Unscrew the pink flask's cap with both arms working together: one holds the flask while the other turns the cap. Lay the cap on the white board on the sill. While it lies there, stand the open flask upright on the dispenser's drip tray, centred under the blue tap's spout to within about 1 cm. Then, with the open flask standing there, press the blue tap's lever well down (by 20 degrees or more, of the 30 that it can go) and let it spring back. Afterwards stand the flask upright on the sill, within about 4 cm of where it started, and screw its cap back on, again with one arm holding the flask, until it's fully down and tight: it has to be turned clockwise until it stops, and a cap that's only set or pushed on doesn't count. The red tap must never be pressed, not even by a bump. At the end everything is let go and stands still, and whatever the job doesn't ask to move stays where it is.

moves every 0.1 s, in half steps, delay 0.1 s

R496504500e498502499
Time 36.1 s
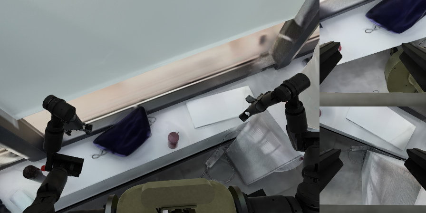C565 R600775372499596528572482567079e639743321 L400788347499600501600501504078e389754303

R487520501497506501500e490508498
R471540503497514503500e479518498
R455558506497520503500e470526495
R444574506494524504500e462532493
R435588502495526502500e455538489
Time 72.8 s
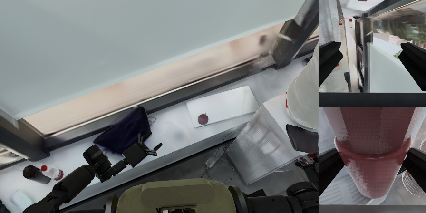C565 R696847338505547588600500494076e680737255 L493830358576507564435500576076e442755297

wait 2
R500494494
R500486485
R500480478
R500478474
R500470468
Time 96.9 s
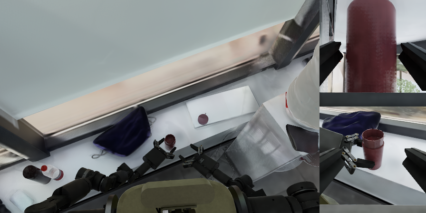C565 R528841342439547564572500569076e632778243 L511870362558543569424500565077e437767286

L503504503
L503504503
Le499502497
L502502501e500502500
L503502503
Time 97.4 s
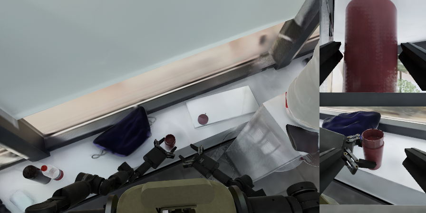C565 R528841342439547564572500569076e632778243 L512870363558543569424500565077e437769283

L503504503
L501502503
L501504498e496508488
L502502501500500500478
L500502500500502500478
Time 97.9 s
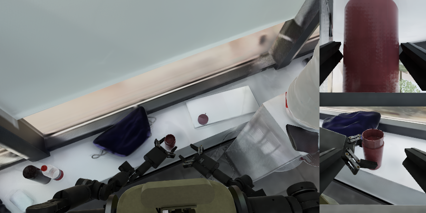C565 R528841342439547564572500569076e632778243 L513871363558543569424500565074e436772279

L500502500500500500485
L500500500500500500489
L498500499500500500489
L500500500500500500489
hold
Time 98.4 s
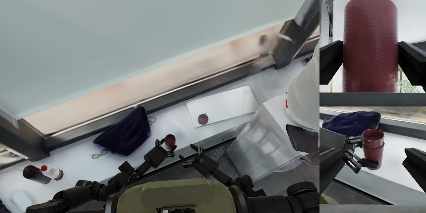C565 R528841342439547564572500569076e632778243 L513871363559543569424500565066e436772278

hold
hold
hold
R507506516501502498500e496502509
R524518559502506490500e480510522
R550532612503512482500e455520538
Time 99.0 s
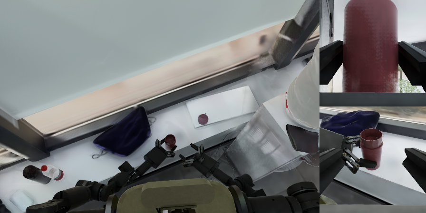C565 R529842345440548565573498569076e630779245 L513871363559543568424500565066e436772278

R575540652501518477500e436524554
R596544671495524474500e420522572
R610544668489528474500e409516582
R611542645479530481500e405506589
R595542608472530489500e406494592
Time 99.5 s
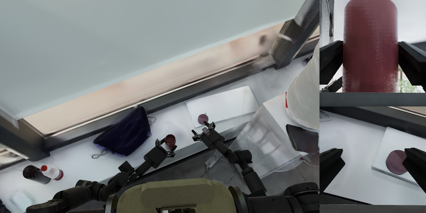C565 R554854386467563571583483553076e612783262 L513871363559543568424500565066e436772278

R567540570467528496500e412484588
R534536535466522504500e420478578
R506528511469516507500e433474566
R488520497476510508500e449476548
R486510497484504507500e471484529
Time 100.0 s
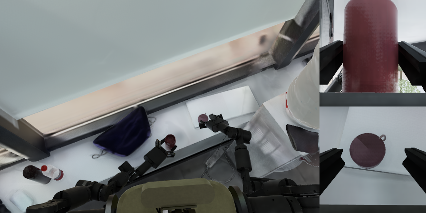C565 R567865398481582554592496538076e592779282 L513871363559543568424500565066e436772278

R494502500494502504500e489494511
hold
hold
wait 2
R495508507
R492516516
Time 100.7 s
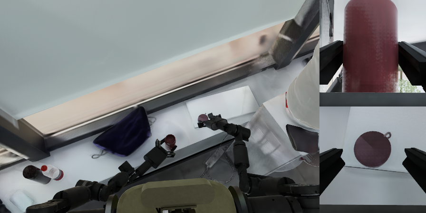C565 R565866398480584550593500537076e588777286 L513871363559543568424500565066e436772278

R494510515
R495512513
R494520515
R496516511
R497514512
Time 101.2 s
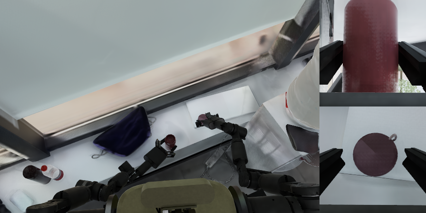C565 R563871401479584550593500537076e588775291 L513871363559543568424500565066e436772278

R495520513
R496520511
R497514514
R498512510
R499508508
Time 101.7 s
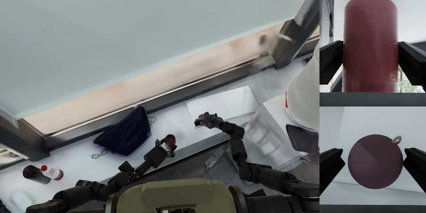C565 R562875404479584550593500537076e589772297 L513871363559543568424500565066e436772278

R500504504500500500478
R499500502500500500478
R500500500500500500484
R500500500500500500489
R500500500500500500489
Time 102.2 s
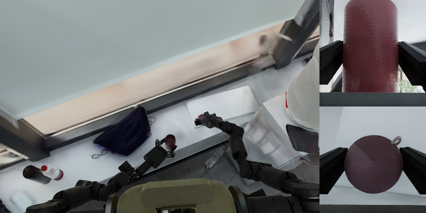C565 R561876405479584550593500537067e589771299 L513871363559543568424500565066e436772278

R500500500500500500489
R500488500
R500476500
R494476489501492498490
R484476481500484500490
R483484478500484500490
R484488481500484500490
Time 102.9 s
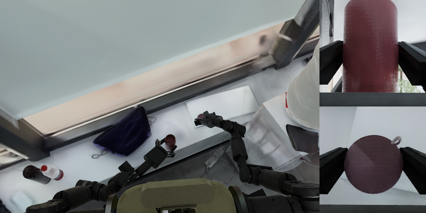C565 R559870403476584549590500544067e589773295 L513871363559543568424500565066e436772278

R482490480500484500490e523508492
R484488481500484500490
R490492487500490500490
R491492490500490500490
R485490483500484500490
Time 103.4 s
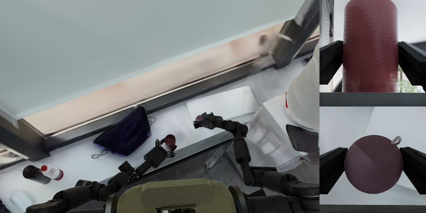C565 R556867399470584545583500556067e593775292 L513871363559543568424500565066e436772278

R484488481500484500490
R484488481500484500490
R492494488500490500490
R492492488500490500490
R485488483500486500490
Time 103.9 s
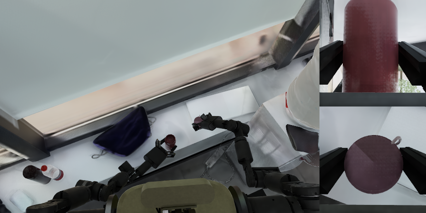C565 R552864395464584541575500566067e596776291 L513871363559543568424500565066e436772278

R483488483500484500490
R484488481498484499490
R492492488498490499490
R489492489500490500490
R484488485500486500490
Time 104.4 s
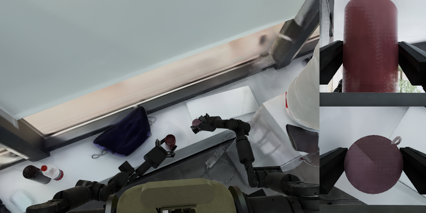C565 R548862390459584535566500575067e598776291 L513871363559543568424500565066e436772278

R483486483500484500490
R485486483500484500490
R492492488500490500490
R490492487500490500490
R485488483500484500490
